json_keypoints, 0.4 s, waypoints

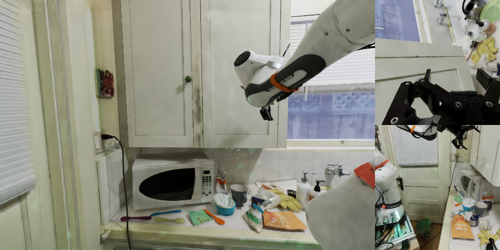R 420 -325 539, 18 -80 -58, -31 51 -80, 88. Camera -74 448 563, 85 -52 -9, -53 -85 -2
{"arm": {"points": [398.5, -229.7, 608.4, 436.4, -352.9, 582.1, 402.8, -297.9, 496.0]}}

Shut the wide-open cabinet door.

{"done": true}
